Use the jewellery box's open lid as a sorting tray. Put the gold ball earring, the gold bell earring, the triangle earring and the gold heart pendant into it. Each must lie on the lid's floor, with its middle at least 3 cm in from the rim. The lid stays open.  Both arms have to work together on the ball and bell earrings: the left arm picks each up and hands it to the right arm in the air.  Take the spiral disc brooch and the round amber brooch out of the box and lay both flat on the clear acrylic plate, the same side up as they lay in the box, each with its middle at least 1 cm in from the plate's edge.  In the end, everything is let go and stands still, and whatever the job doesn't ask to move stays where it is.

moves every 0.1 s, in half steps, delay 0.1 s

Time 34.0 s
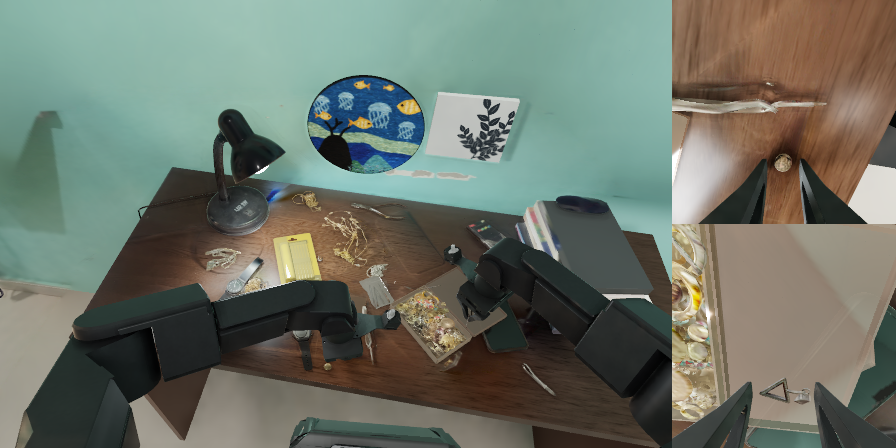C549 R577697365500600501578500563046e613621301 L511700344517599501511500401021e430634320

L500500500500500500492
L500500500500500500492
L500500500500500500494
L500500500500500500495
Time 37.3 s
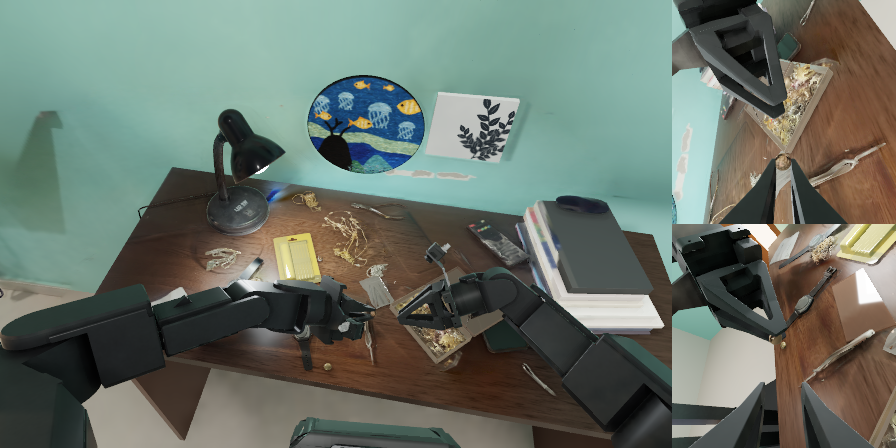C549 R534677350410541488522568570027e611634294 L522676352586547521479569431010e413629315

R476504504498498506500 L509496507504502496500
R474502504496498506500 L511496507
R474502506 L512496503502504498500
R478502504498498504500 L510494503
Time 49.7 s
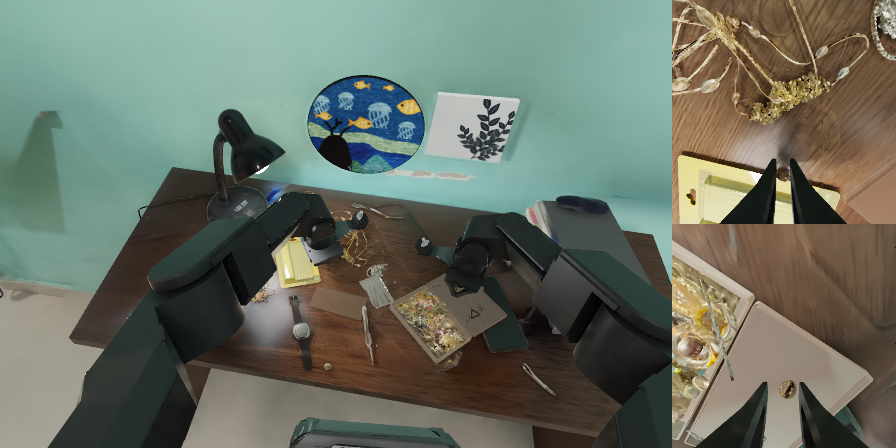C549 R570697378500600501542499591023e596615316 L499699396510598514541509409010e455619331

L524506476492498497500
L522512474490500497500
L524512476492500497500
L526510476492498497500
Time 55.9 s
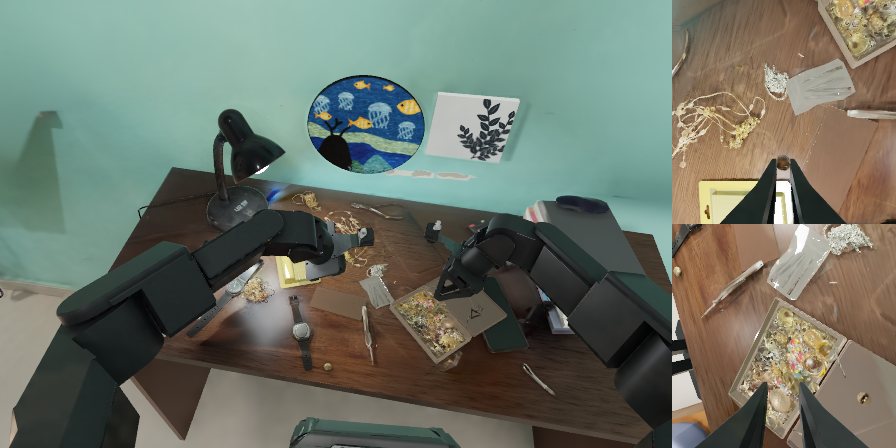C549 R554682364450586489543535583023e609618305 L510681380548583528507529404009e426626323

R477488462492510533500 L521494450521528482500
R479488463492510533500 L519496451521528484500
R479488461492508533500 L518498447521528484500
R477490463492508533500 L518498449521528484500e476520476
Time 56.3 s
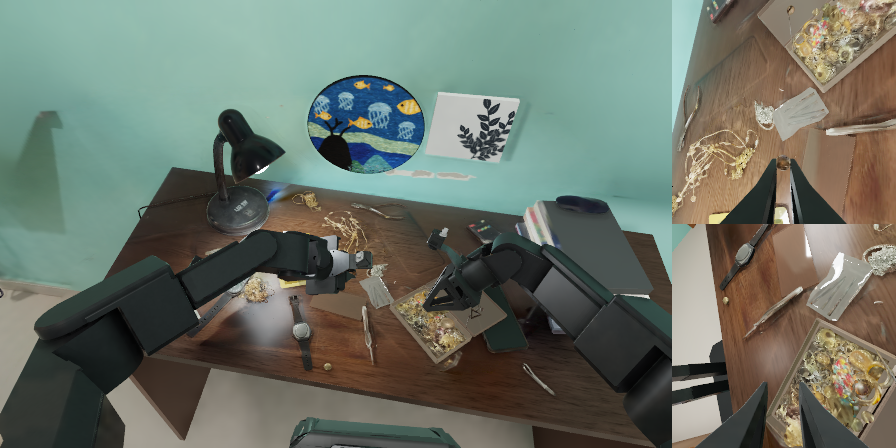C549 R547681358431571488538550578023e612624300 L515679372564570530494544410009e420629319

R474488466492508533500 L520498448521528484500
R472488470490510533500 L520498448519526483500
R470486472490510533500 L517494455521526482500
R471488480492508531500 L515496455519526485500
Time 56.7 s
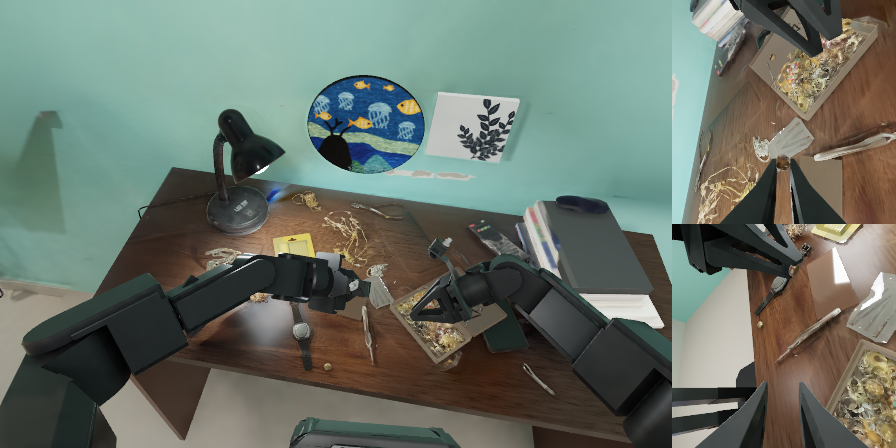C549 R540679353417555488531562573023e613628296 L519677365577558527485558420009e417632316

R471490486494506526500 L513504455515522489500
R478492496495506520500 L509504463511516491500
R474494500497502514500 L506504472508510495500
R478496504499500508500 L502506476506506498500
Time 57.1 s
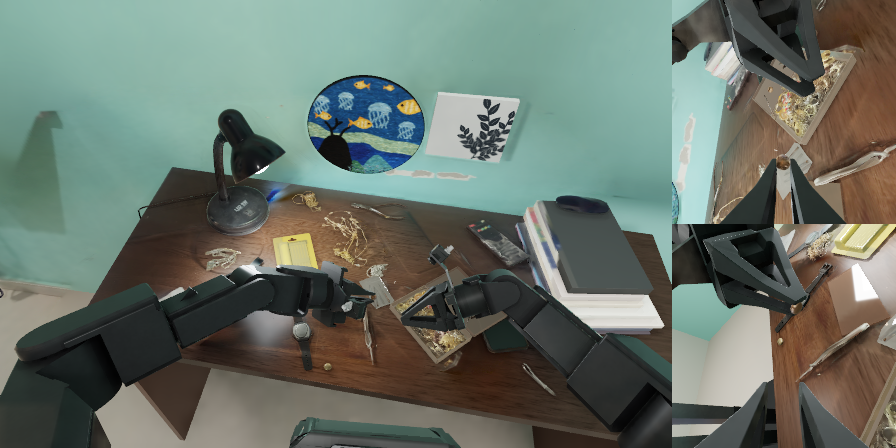C549 R535678350410542489523568569023e612633294 L522676359585548523481568429009e415633314

R482496505498498506500 L504504476504506498500
R490496507 L501506480
R491496509 L501506484
R488494507500500504500 L501504482502504500500
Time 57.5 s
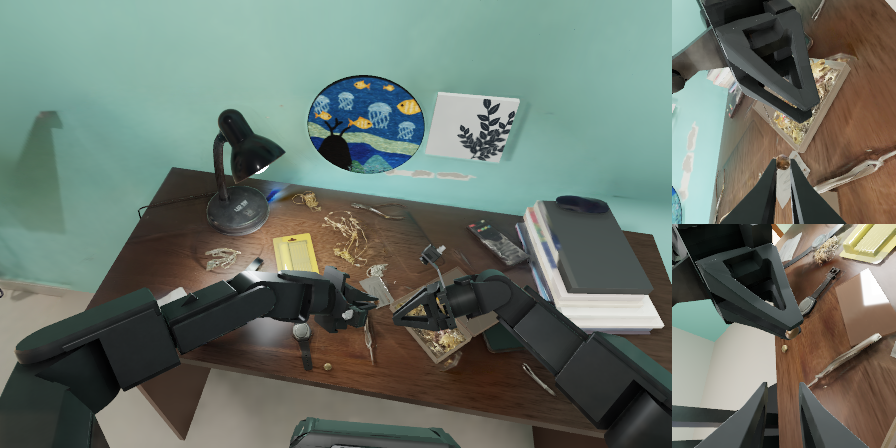C549 R532678350409539487520570569023e609634295 L524675357586545521481570431009e415634314

R486494505 L503506480504506500500
R486492507498498504500 L501506482
R490492507 L499506484500502500500
R495492508 L499506486
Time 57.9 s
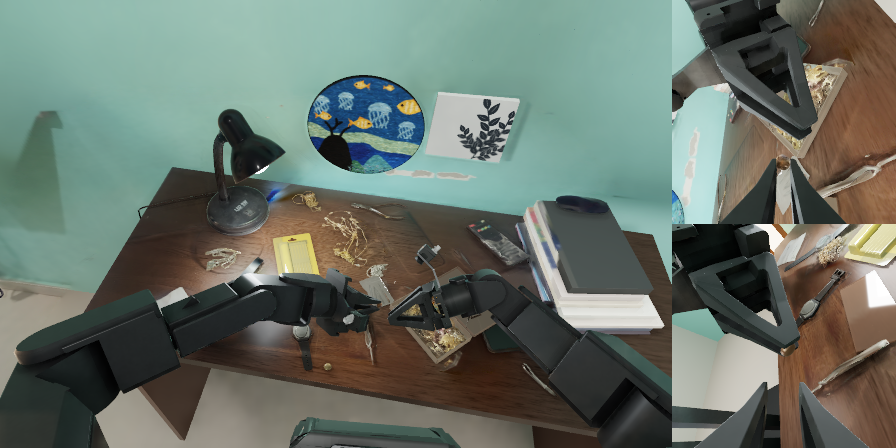C549 R530678350408537486518571568023e608635296 L525675355587544520480571433009e415634313

R499490508 L495508490
R498490506 L495506492
R498490506 L496506494
R498490506 L496506494
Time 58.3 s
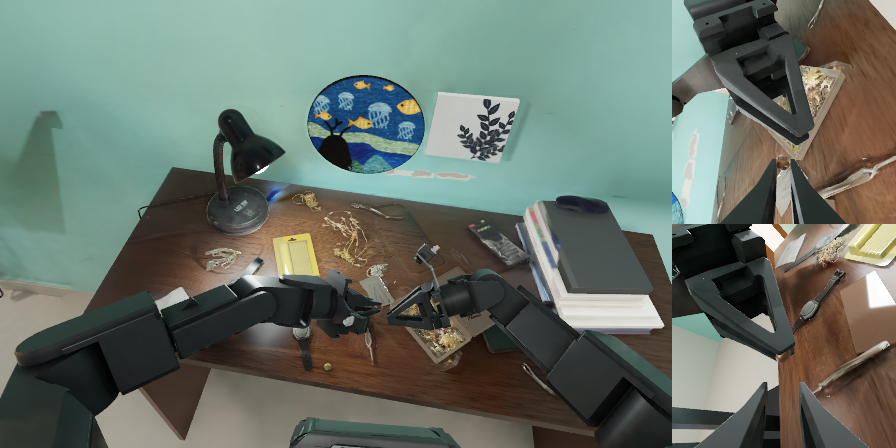C549 R529678350408537486518571568023e607635296 L525675354587544520480571432009e415634313

R498490506 L498504496
R498492506
R498494504
hold
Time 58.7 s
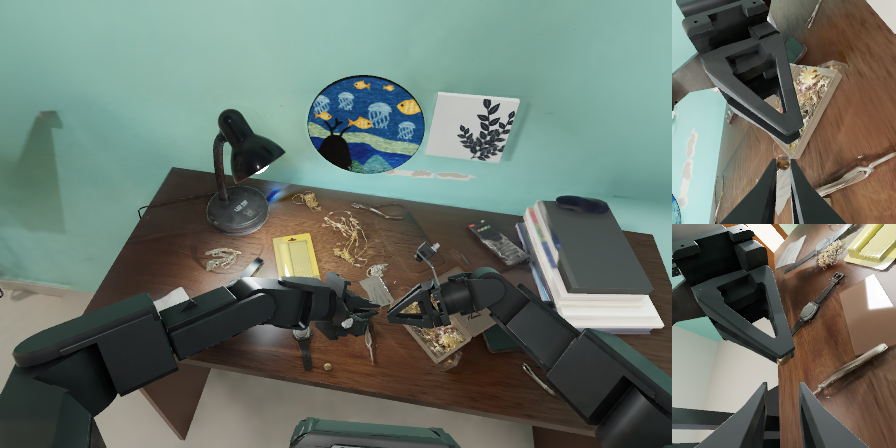C549 R529677351408537486518571568023e607635297 L524676354587545520479571432009e415634313

hold
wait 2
R494498502500498502500
R488498505500496502500
R484500507500496500500
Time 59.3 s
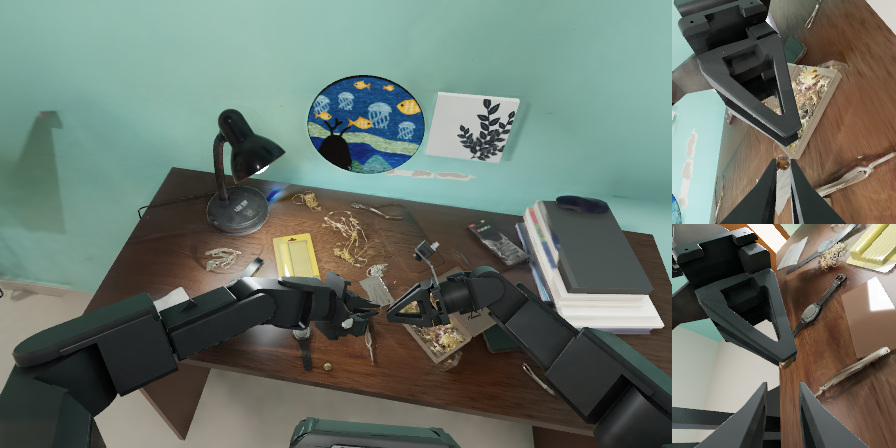C549 R528677351408536485516571569023e606635298 L524676354587545520479571432009e415634313

R492500505
R494502504500498500500
R494504504500496500500
R490504505
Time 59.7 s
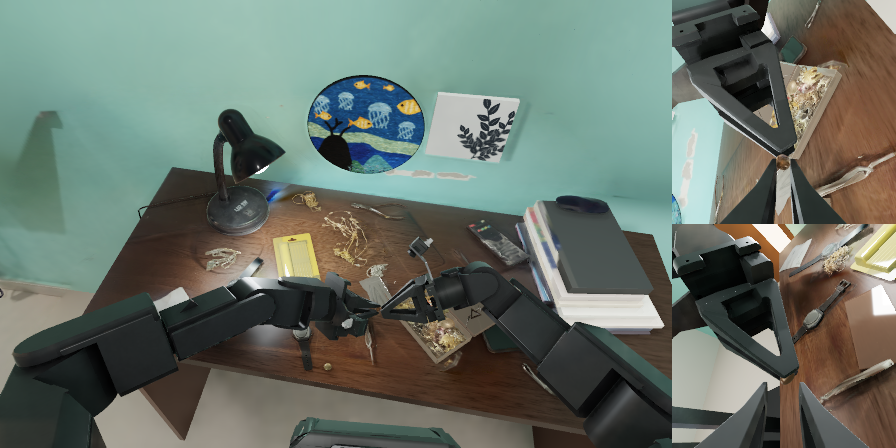C549 R526676353408536483514570570023e604635299 L524676354587545520479571432009e415634313

R492504503
R500506498
R504506498
R504506498
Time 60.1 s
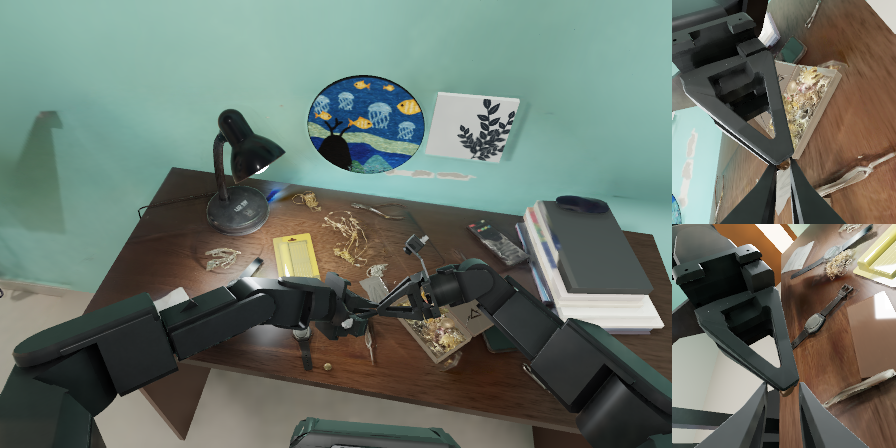C549 R525676353408535483514570570023e603635300 L524676354587545520479571432009e415634313

R504506498
R504506498
R502504498
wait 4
R504504498
R504506498
R502506498
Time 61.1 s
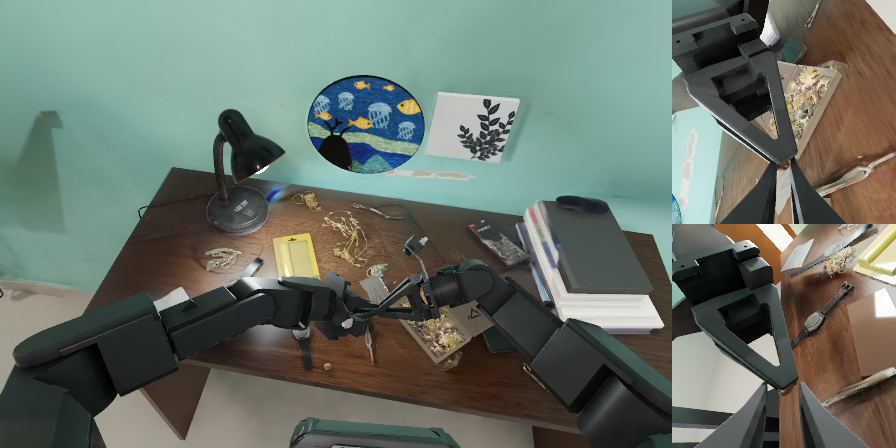C549 R525676353408535482514570570023e603635301 L524676354587545520479571432009e415634313

R502506498
R502506498
R502506498
R502506498
R502506498
R502504498
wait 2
R498502498500498500495
R500502498498498500495
R502502500498500500492
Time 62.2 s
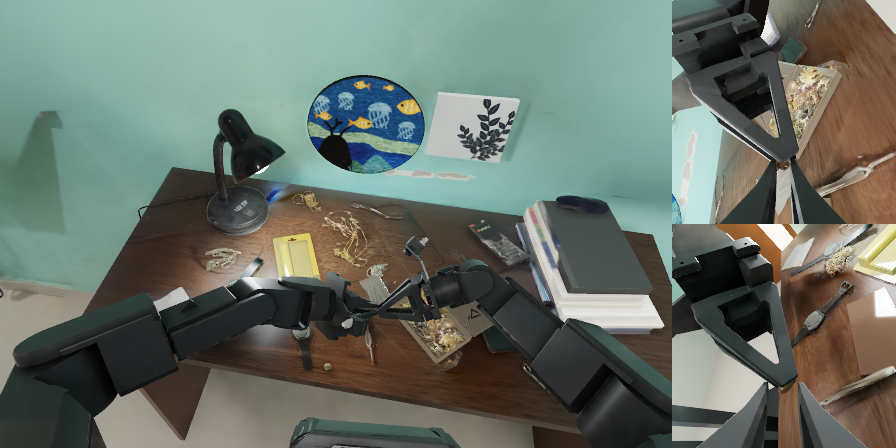C549 R525677352409536482514570570018e603635301 L524676354587545520479571432009e415634313

R498498502500500502492
R498498502500500500493
R498498500500500500495
hold
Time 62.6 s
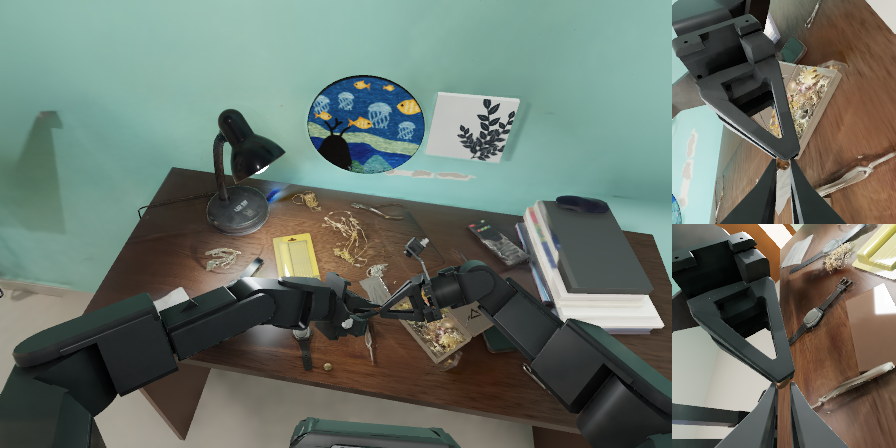C549 R525677353409536482514570570009e603635301 L524676354587545520479571432009e415634313

hold
hold
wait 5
R500498500500500500511
R500498502500500500511
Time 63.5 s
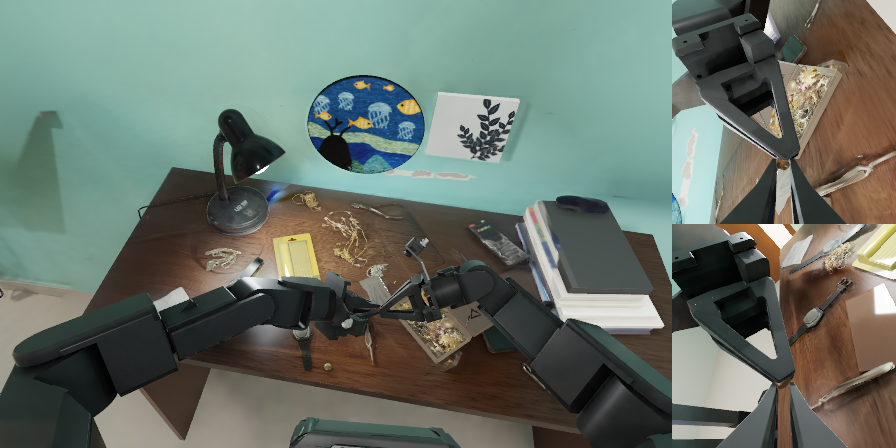C549 R525677353409536482514571569011e603635301 L524676354587545520479571432009e415634313

R500498500500500500508
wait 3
R500498502
R498496502
hold
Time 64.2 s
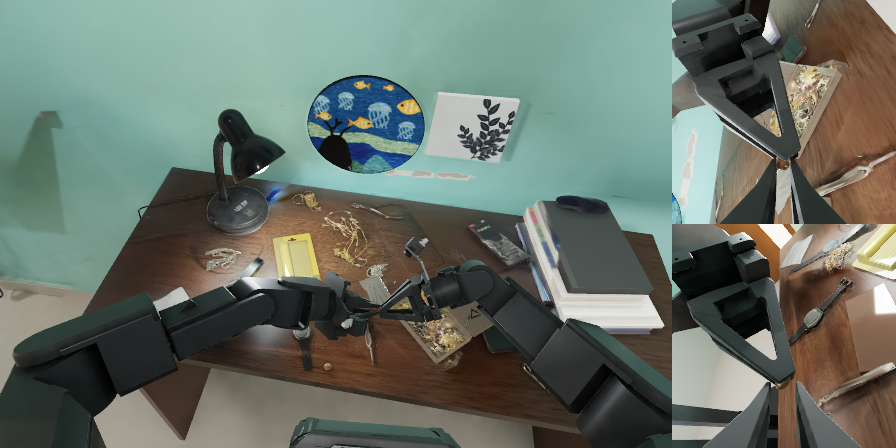C549 R525677353409536482514571569018e603635301 L524676354587545520479571432009e415634313

hold
hold
hold
R498496502
R496496504
R498496502
R498496504
R498496502
R498498502
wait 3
R496500500
R496500500
R496500500500498500495
R496500500500498502495
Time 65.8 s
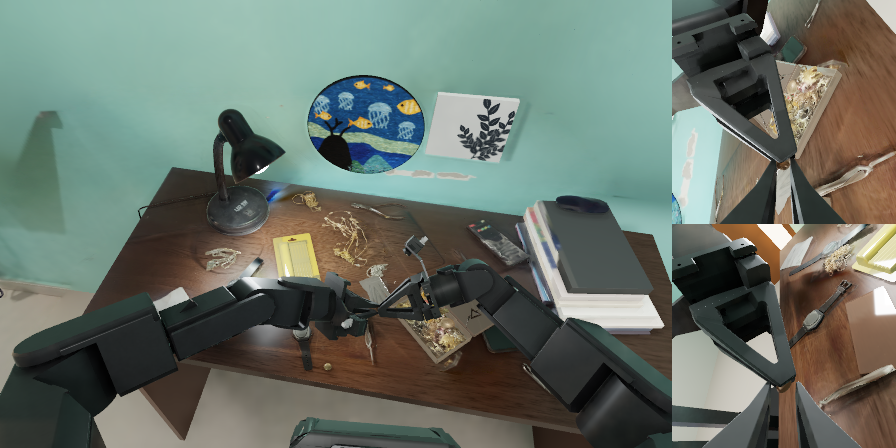C549 R525677353409536482514571569017e602635301 L524676354587545520479571432009e415634313

R498500500500500502493
R496500500500500500494
R498500500500500500495
R498500498500500500495
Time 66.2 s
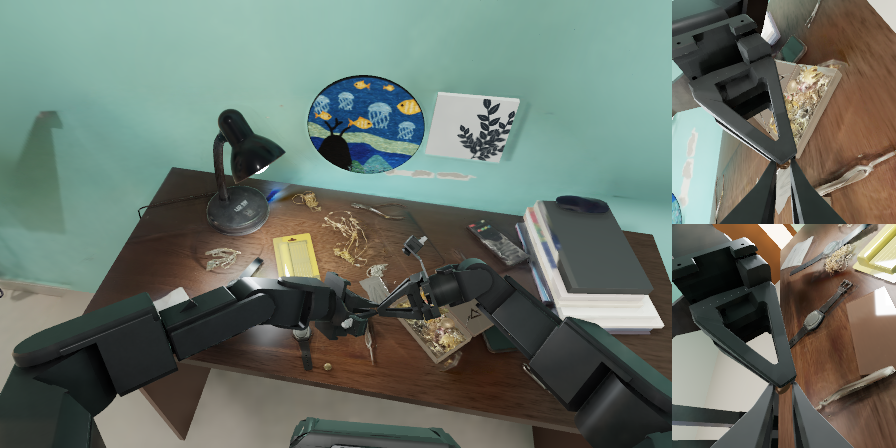C549 R525677353409536481514571569012e602635301 L524676354587545520479571432010e415634313

hold
hold
hold
R498500498500500500506
hold
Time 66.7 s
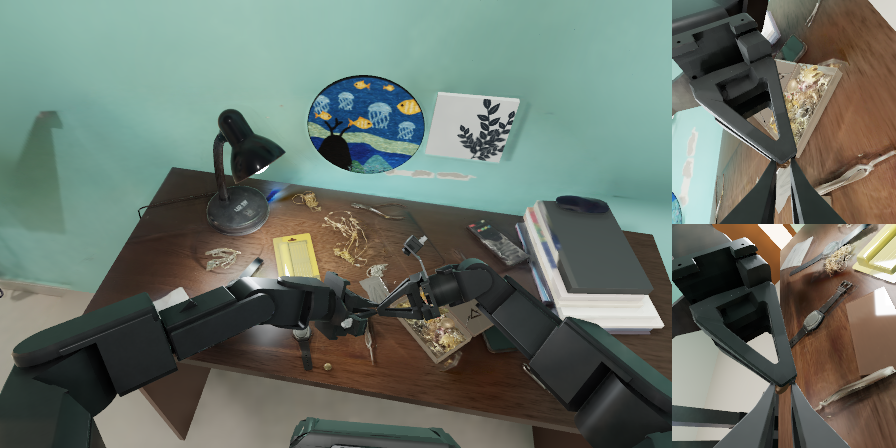C549 R525677353409536482514571569011e602635301 L524676354587545520479571432010e414634313

hold
hold
L500500498500502500512
L502500500502502500512
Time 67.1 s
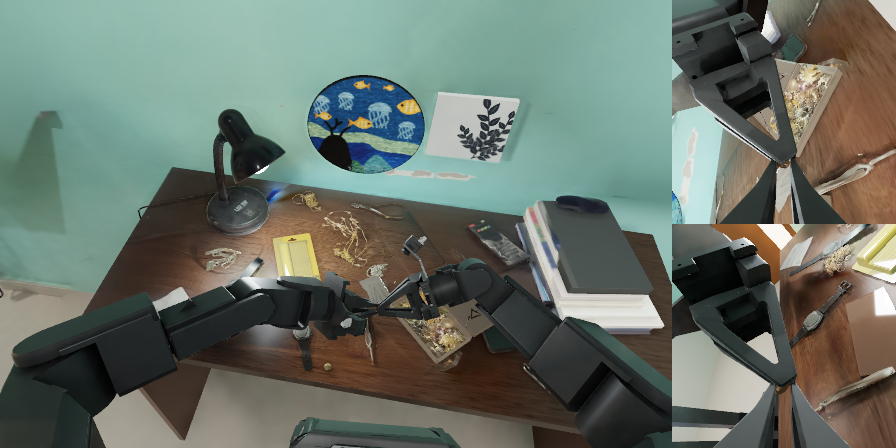C549 R524677353409536482514571569011e602635301 L524676354587545520479571432011e414634313

L500502500500500500509
R506504502
R506504502
R504504502
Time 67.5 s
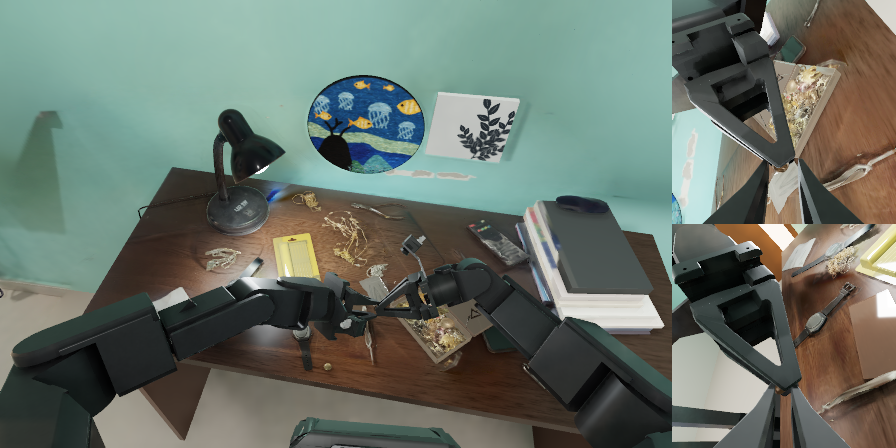C549 R524676353408536481513570570011e602635301 L524676354587545520479571433021e414634313

R518504499 L486500505
R532504496 L472498508
R551508508503500490500 L456496505496496500500
R568516523506500477500 L438498502492492501500
R579518535510500467500 L437494494486490499500
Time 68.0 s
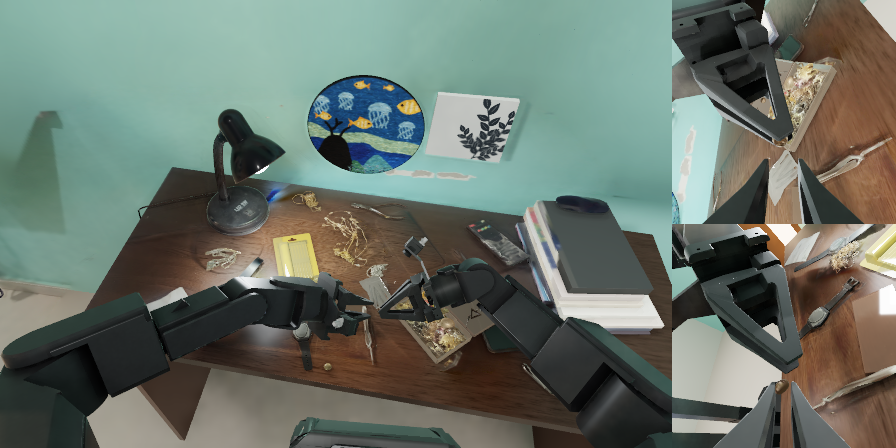C549 R528678352411541479515568572011e603633302 L518676354587545520480569430021e410633311

R573508539512500465500 L443492492482486499500
R569508535513498463500 L447496488480486499500
R568510531511498463500 L447494488480488497500
R570508531512498465500 L443496492482486499500
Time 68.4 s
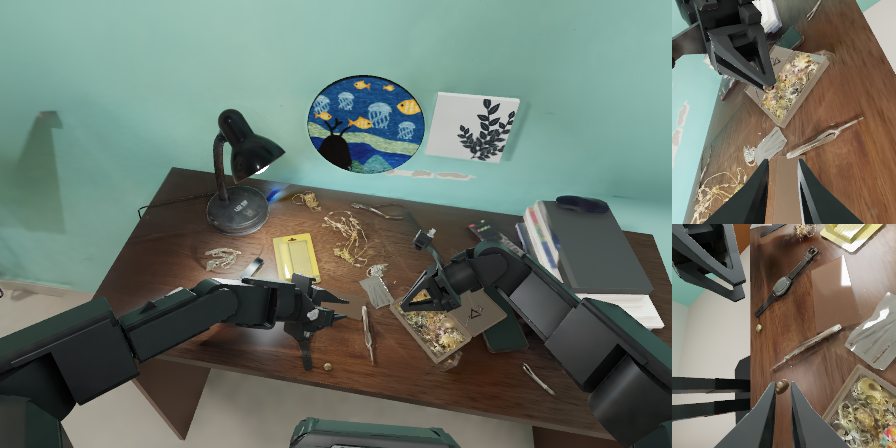C549 R539680358425563481527556578011e605626304 L508674352586547520487558420021e402630306

R572508531512498465500 L443496492482486499500
R570508531512498465500 L445496490480486497500
R570508531513498463500 L445496490480486499500
R570506529511498463500 L443496490482486499500
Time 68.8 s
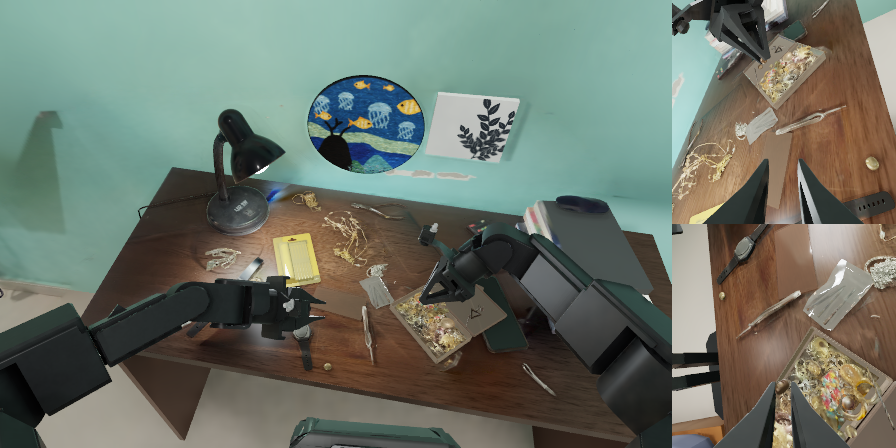C549 R548682363441579484535543584011e606621307 L499674351584549522496547412021e396628302

R570504529512498465500 L443494490482486499500
R570508529512498465500 L443496490480486499500
R568508529512498465500 L443496492480486499500
R566514527512498465500 L443496492482486499500e469490464
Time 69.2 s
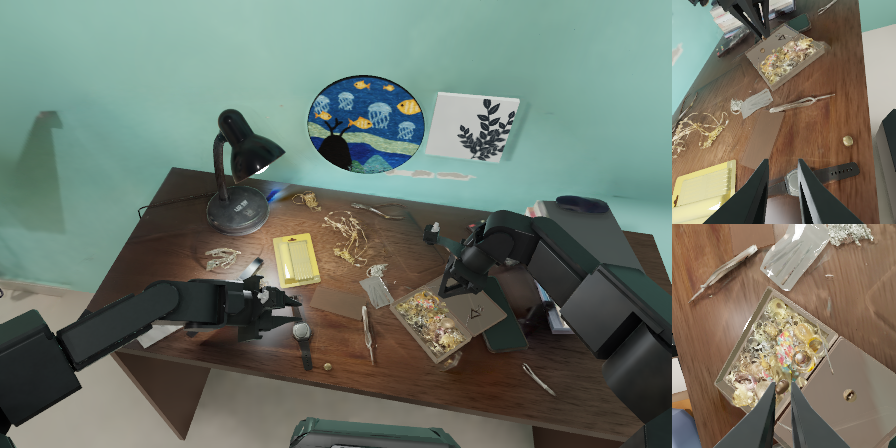C549 R559685368464593489539525588011e606616309 L488673350583551523505534406021e389625296

R560514528512498467500 L441496490482486499500e469488464
R550526523512498467500 L445496490480486499500
R541534519512496465500 L443496492480488501500
R517534509506496477500 L443494494482486499500
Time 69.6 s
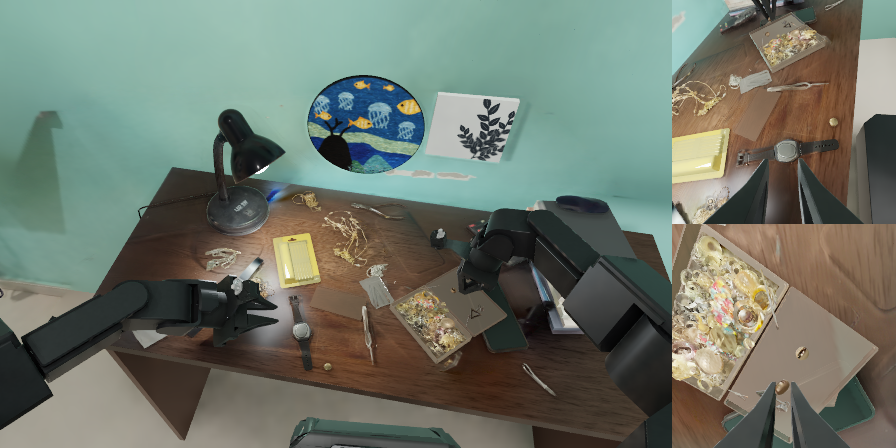C549 R571690373489599498542507591011e605614310 L478672348581554522514519403021e384622291

R494528504503498490500 L442498496482486501500
R496520502 L458502495488490501500
R502520496498502494500 L464500499490492501500
R508520493498502494500 L468502494488492501500
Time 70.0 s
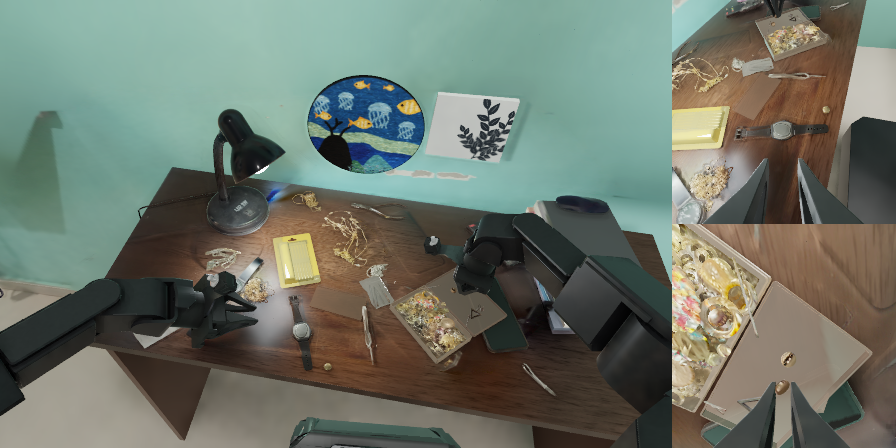C549 R572693375497600502542500591011e603614312 L471670346581555521521508402021e379617287

R502522494 L460504499490490503500
R501520492 L466504500490490501500
R501518492498500496500 L472506500494494500500
R501516492 L474506500
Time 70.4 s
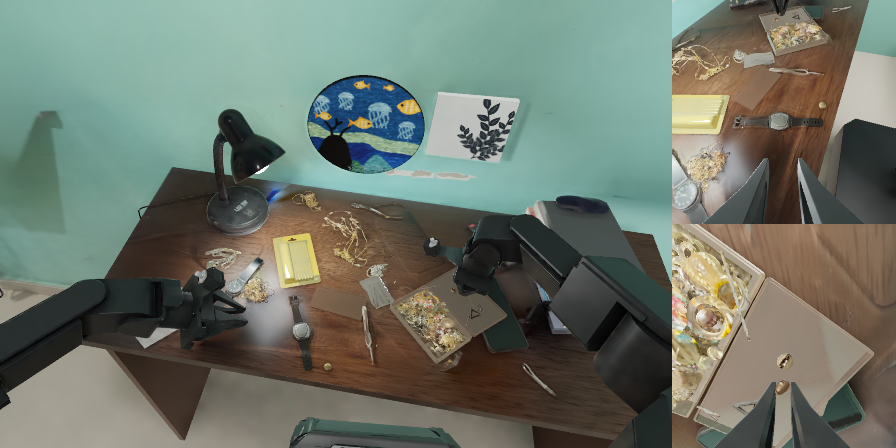C549 R572694375498600502542499591011e602615312 L466670346580556522524503403021e378615285

R499516492 L470506500496496502500
R497514492 L470504502496494502500
R499514492 L472502502498494502500
R501514492 L476502502
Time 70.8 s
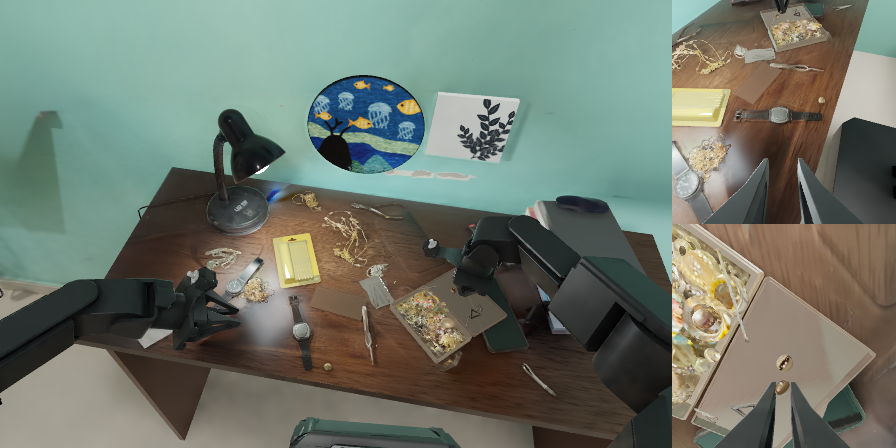C549 R572695375499600502541499591011e602615312 L463670345579557522526501403021e377614284

R501514492 L484502501
R502510494 L490502503
R500506498 L492502503
L492502503
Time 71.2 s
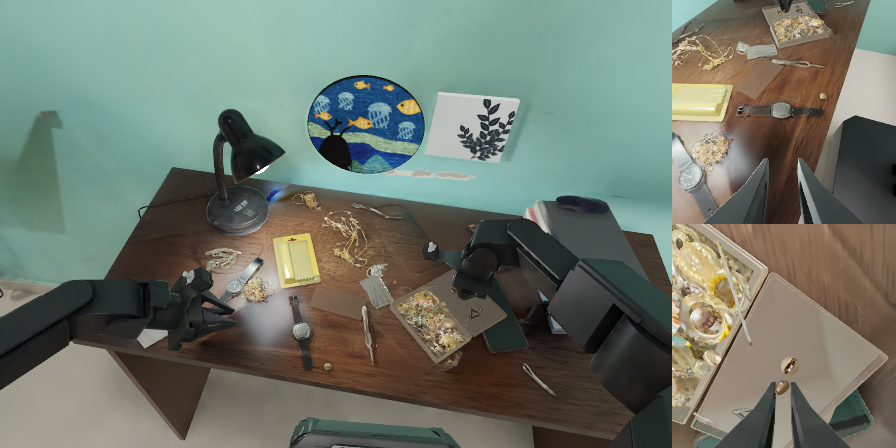C549 R572697375499600501541499591011e602616312 L462670345579557522526502403021e376613283

L492502503
L492502501
L494502500
L496502500
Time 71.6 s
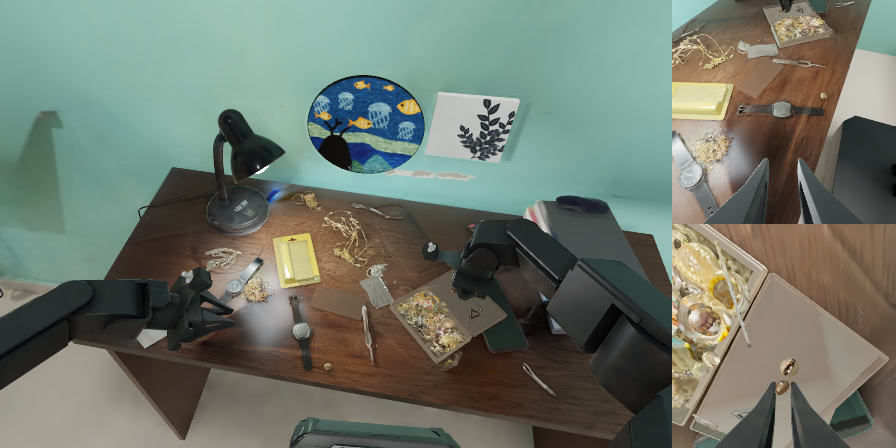C549 R572697375499600501541499591011e601616312 L461670345579557523527501404021e376613283

hold
hold
hold
R500500500500502498514
R500500500500502498512
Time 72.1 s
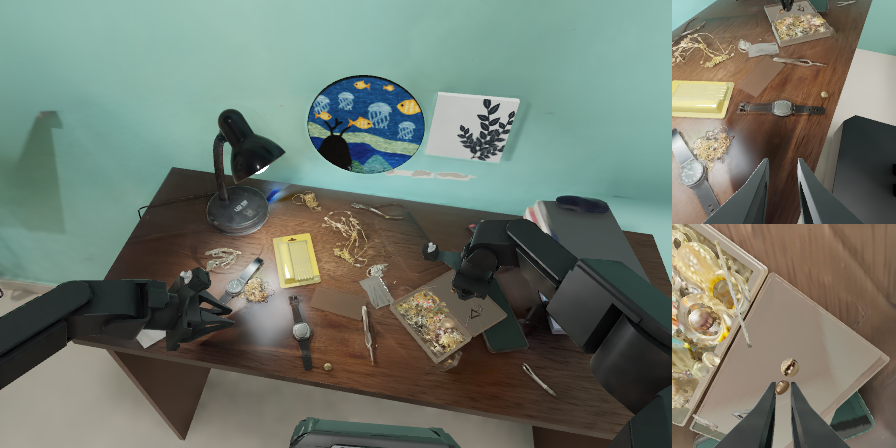C549 R572697375500600501542499591014e601616312 L461670345579558523527501404021e376613283

R498500498500500500508
hold
hold
hold
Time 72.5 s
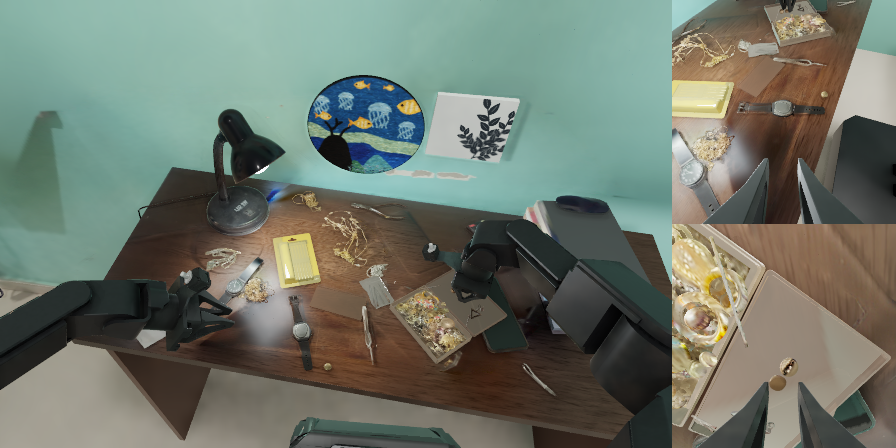C549 R573697374500600501542499591022e601616312 L461670345579558523527501404021e376613283

R500472502
R502446504
R489434509502510504510
R493430515504522504510
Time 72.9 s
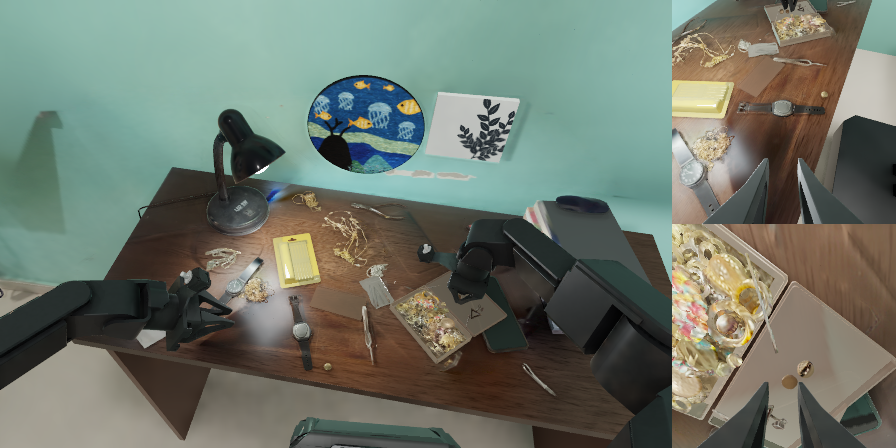C549 R570694373501600498542502591023e602616312 L461670345579558523527501404021e376613283

R479444514506530504506
R463458509504532504500
R450470502503530508500
R448486496501532508500e496500502
